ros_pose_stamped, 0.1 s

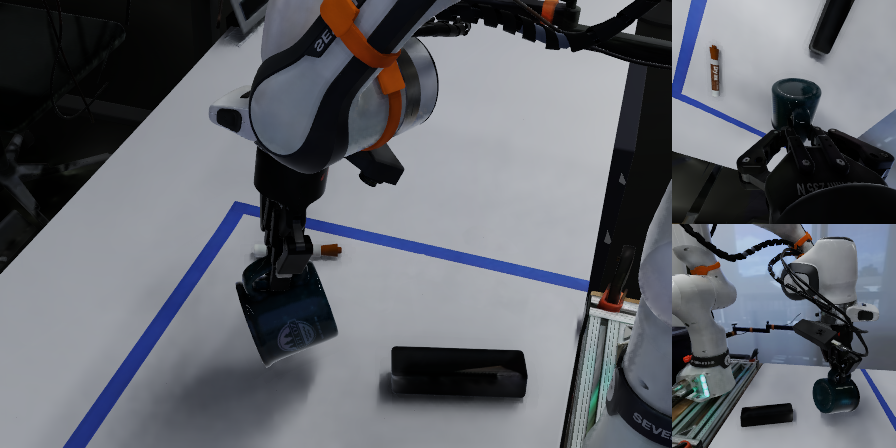R 424 -51 151, 13 12 -99, -56 83 3, 25. Camera 134 629 828, 24 -73 -64, -95 -31 0
pose: {position: {x: 0.4244, y: -0.0514, z: 0.1507}, orientation: {x: -0.292, y: 0.952, z: 0.038, w: 0.077}}
gripper: {position: 0.0245}

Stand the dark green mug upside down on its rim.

pose: {position: {x: 0.3950, y: -0.0158, z: 0.1628}, orientation: {x: -0.185, y: 0.982, z: -0.002, w: -0.022}}
gripper: {position: 0.0000}
